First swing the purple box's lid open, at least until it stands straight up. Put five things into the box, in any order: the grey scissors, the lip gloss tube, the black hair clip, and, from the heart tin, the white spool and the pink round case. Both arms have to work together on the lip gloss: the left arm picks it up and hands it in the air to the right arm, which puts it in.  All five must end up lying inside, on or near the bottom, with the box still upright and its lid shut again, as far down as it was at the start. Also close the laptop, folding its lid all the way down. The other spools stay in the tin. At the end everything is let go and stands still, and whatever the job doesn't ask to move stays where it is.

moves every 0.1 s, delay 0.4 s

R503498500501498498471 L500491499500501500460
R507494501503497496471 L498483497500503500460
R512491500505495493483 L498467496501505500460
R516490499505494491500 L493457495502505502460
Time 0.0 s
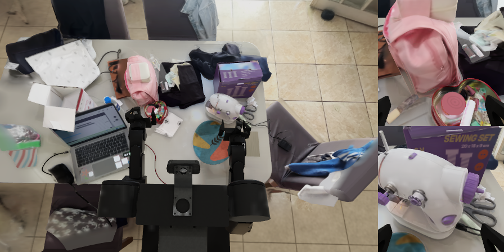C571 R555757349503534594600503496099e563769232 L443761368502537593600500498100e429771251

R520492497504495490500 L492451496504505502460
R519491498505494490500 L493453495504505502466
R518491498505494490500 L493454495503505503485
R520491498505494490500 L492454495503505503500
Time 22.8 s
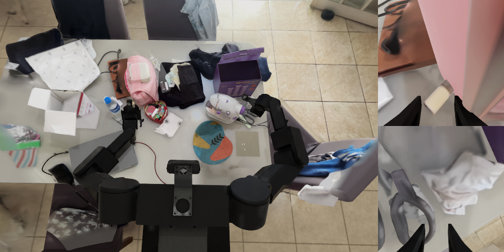C571 R597789376511598518553479582025e614725297 L420789387488545588599513507034e386742287

L501497503
hold
hold
hold
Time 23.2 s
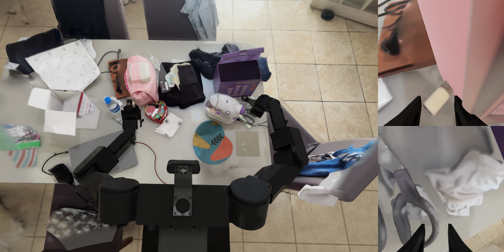C571 R597790375511598517553480582025e614725296 L421789387488545588599513507034e386742287

R500500500500500500495 L500500500500500500495
R501500500500500500495 L500500500500500500495
R500500500500500500495 L500500500500500500495
R500499500500500500495 L500500500500500500495
R500499500500500500495 L500500500500500500495
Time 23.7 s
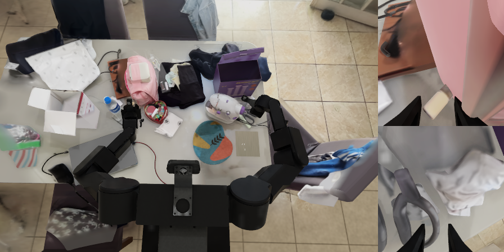C571 R597790375511598517553480582025e614725296 L421788388488545588599512507034e386742288

R501500500500500500495 L500500500500500500495
R500500500500500500495 L500500500500500500495
R501500500500500500495 L500500500500500500495
R500500500500500500495 L500500500500500500495
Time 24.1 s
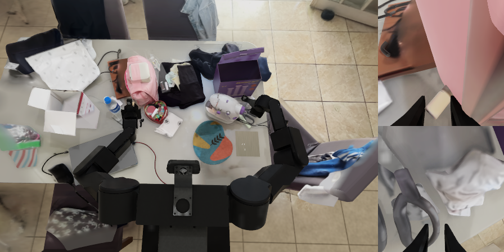C571 R597790375511598517553480582016e614725296 L421788388488545588599512507025e386742288

R501500500500500499495 L500500500500500500495
R500499500500500500495 L500500500500500500495
R500500500500500500507 L500500500500500500508
hold
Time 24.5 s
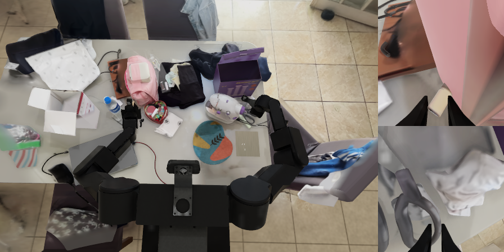C571 R597790375511598517553480582010e614725296 L421788388488545589599512507020e386742288

hold
hold
L500499500
L500497499
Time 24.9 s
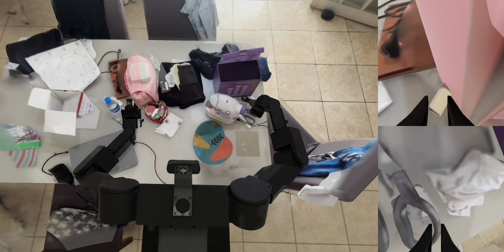C571 R597790375511598517553480582009e614725296 L421788388488545589599512507020e386742288

L500494497
L500492494
L501492489498501500500
L499493483497500500500
L497496478494500501500
L500501474491500500500
L502501475490500501500
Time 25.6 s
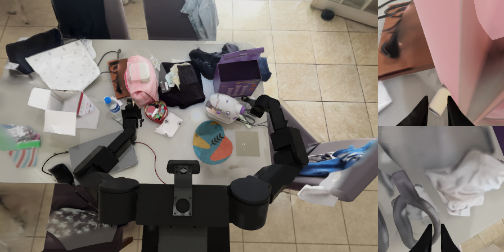C571 R597790375511598517553480582009e614725296 L422787387488546588599511507020e386742288

L503501478491501501500
L503501483493501502500
L500501486494500503500
L499501488495501503500
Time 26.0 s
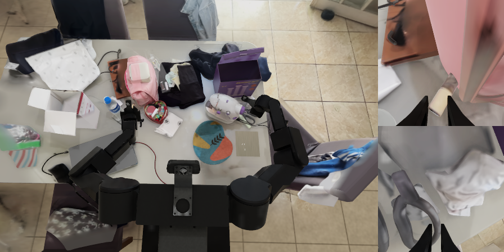C571 R597790375511598517553480582009e614725296 L421786381486555583599511509020e383739286

L499498491497501503495
L497496493497500503495
L500500500500500500495
L500500500500500500495
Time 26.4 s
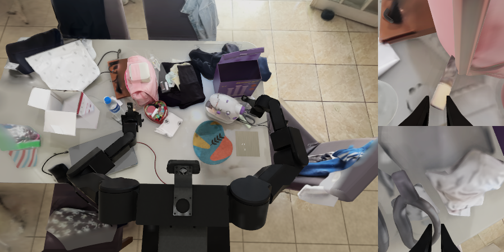C571 R597790375511598517553480582009e614725296 L422789374485564575599514508018e382738286

L498502497498499500495
L499501498499500501495
hold
hold
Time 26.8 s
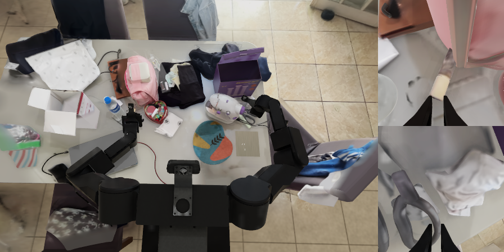C571 R597790375511598517553480582009e614725296 L423789373484566574599515507010e381737286

hold
hold
R500494500500500500490 L499498499501502500530
R501489499 L499496500503503500530
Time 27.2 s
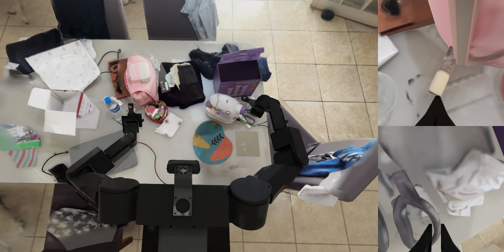C571 R597790375511598517553480582010e614725296 L423789372484567573599515508000e381737287

R501476500 L497495500504505499522
R502464501 L495495501505508498500
R505454504503500500492 L493498501505507498500
R505450507504500500492 L493501503504506499500
R505451511506500500492 L496503503502505499500
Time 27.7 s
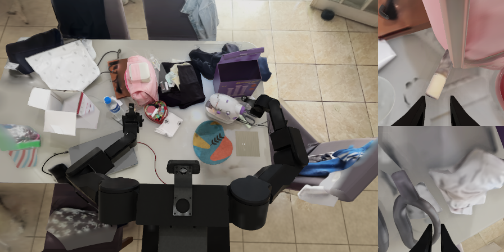C571 R596789374511598515553481582009e614724296 L424788373487564575599515505027e381737286

R503450511506500500492e514470503 L492505503501503500500
R503450508504501500492e514465504 L490505504502502500500
R507448507503499497492 L491505505501501500500
R503451506503500499492 L492505504500501500500
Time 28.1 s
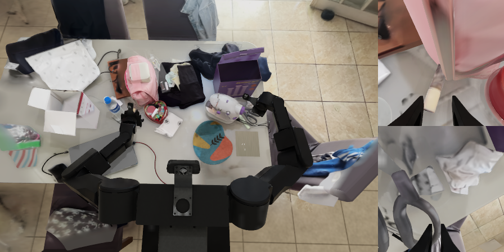C571 R596778372512599513553483583009e617721295 L425786376498558581599511494030e378735284

R500454505503499500492 L494505504
R501452506504499500492e511462503 L494503505501500500500
R503451511504498498492e509455507 L496502506
R503451514504495496492 L496502505501500500500
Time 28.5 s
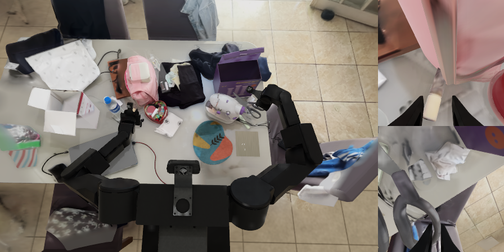C571 R597763374511598514554482582009e621711296 L425787378503557582599511490030e378735284

R499465513503496498492 L498501504
R497477521503494497492e493476517 L500501502
R493483530503490496492e485476526
R493482530503492497492
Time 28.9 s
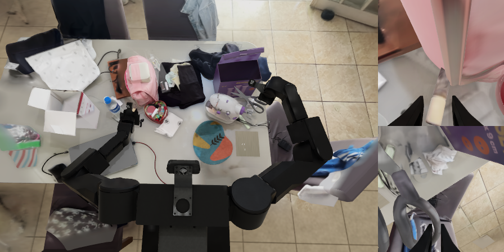C571 R596747376512598516551480584009e623700299 L423788379503556583599512489030e378735284

R491483531503491498492
R494486534504489496492
R493485531503493497492e481476523
R489482532503492498492e478473524
